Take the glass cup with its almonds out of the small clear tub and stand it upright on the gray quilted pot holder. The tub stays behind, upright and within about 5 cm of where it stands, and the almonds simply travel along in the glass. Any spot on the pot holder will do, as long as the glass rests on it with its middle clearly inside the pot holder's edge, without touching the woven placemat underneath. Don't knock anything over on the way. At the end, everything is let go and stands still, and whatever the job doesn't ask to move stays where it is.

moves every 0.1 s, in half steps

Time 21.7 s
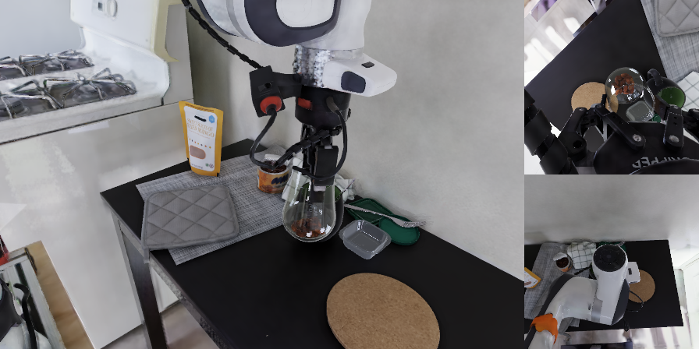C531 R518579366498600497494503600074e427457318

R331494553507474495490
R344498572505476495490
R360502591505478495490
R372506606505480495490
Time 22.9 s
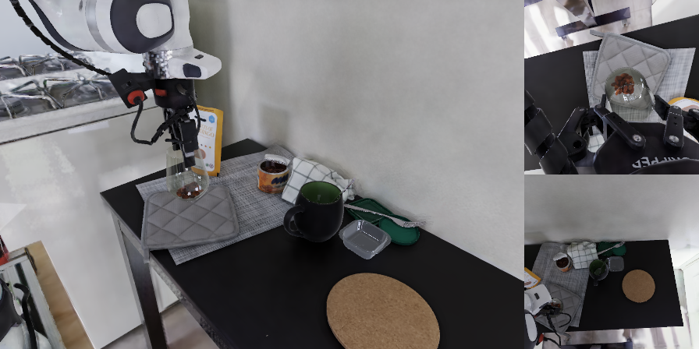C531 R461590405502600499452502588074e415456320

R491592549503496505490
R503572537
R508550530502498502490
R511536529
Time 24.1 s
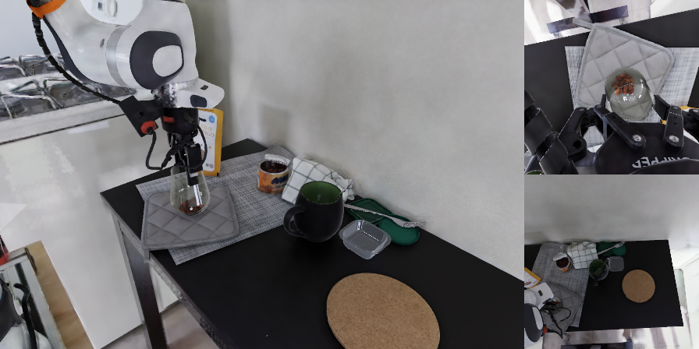C531 R461603411500600500450500586074e424459332

hold
hold
hold
R498500500500500500514
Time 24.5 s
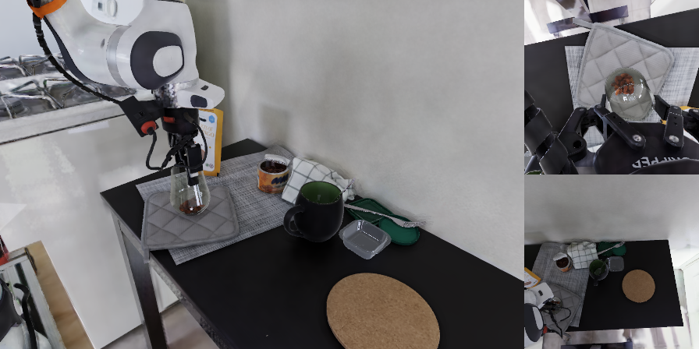C531 R461603411500600500450500586074e424459333

R498500500500500500511
R498500500500500500511
R498500498500500500505
R497502495
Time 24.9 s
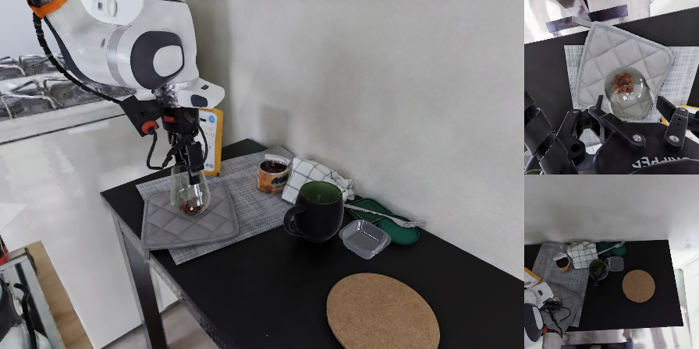C531 R461603411500600500450500586084e424458332

R497502495
R497502495
R497500495
R496500497
R498500498
hold
R499486496
R499470496
R498444498
R499418496
R497396495
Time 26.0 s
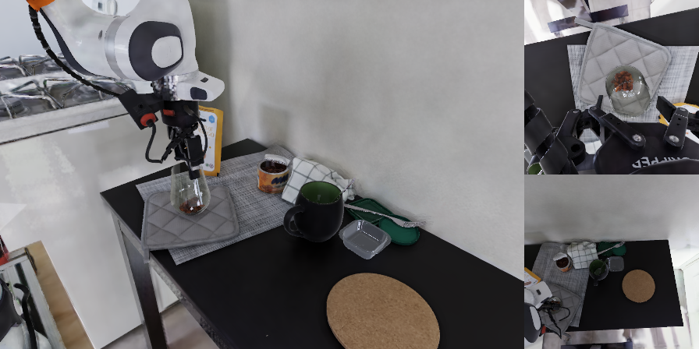C531 R462598411501600500450501587084e422458329

R494384497
R493398497
R491416496
R491446494
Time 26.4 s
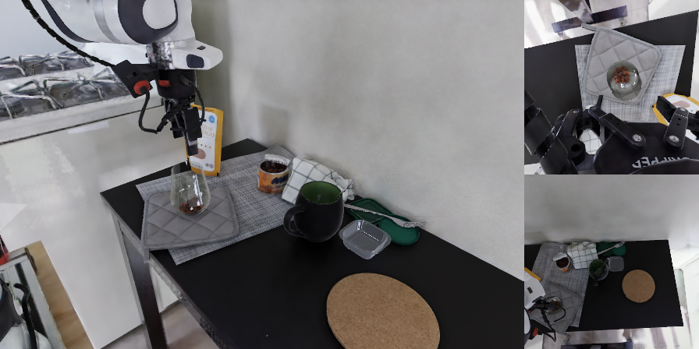C531 R462585411502600500450501587084e416456321

R491470494
R493484497
R492490498
R492492498
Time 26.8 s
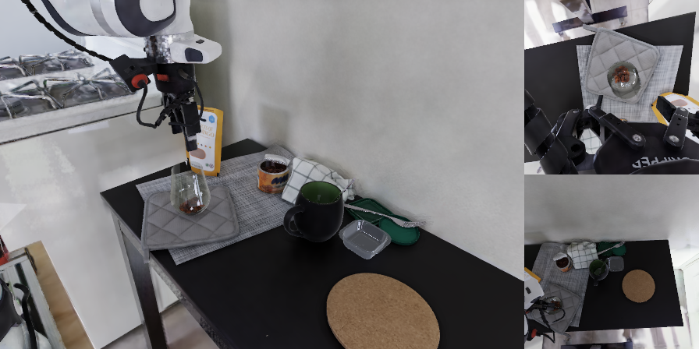C531 R462583411502600500450501587084e415455319

R492492498
R494490499
R498490500
R500494500
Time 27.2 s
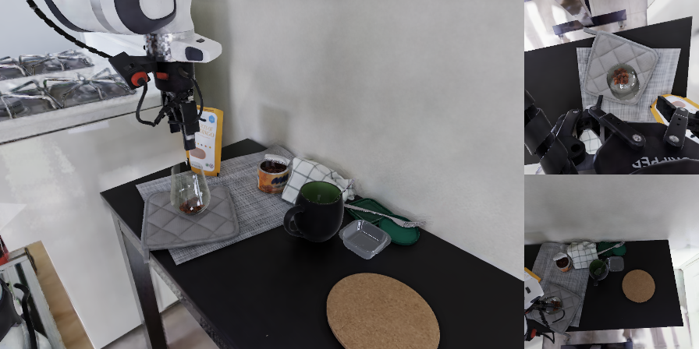C531 R461582411500600500450500586084e415455319

hold
hold
hold
hold
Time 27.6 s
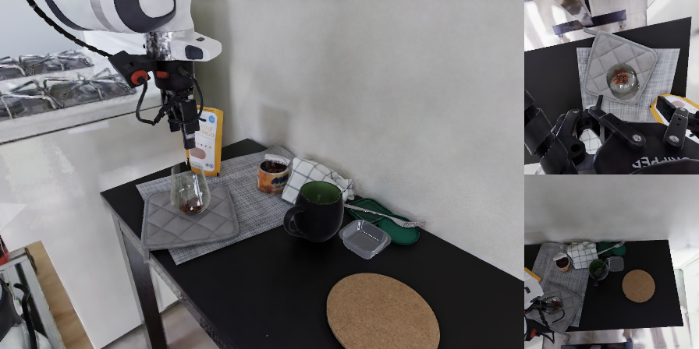C531 R461582411500600500450500586084e415455319

hold
hold
hold
hold
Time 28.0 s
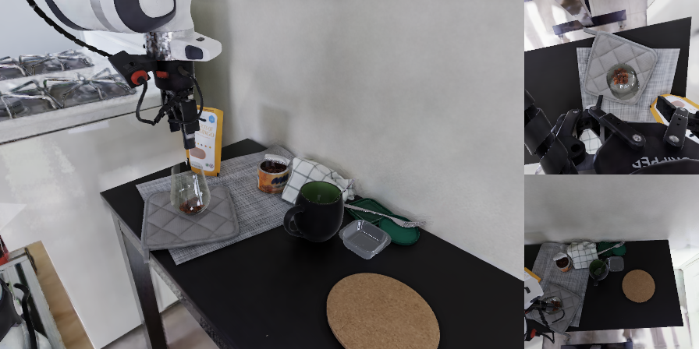C531 R461582411500600500450500586084e415455319

hold
hold
hold
hold
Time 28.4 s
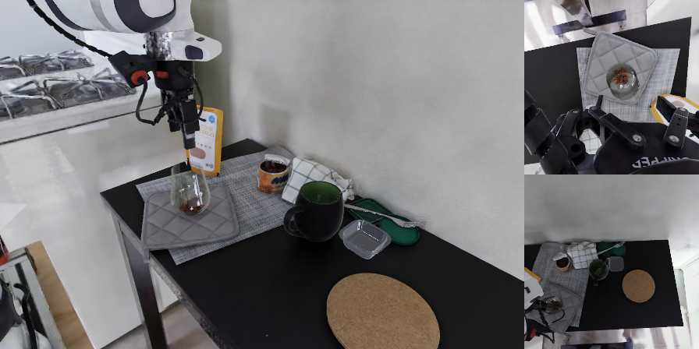C531 R461582411500600500450500586084e415455319

done
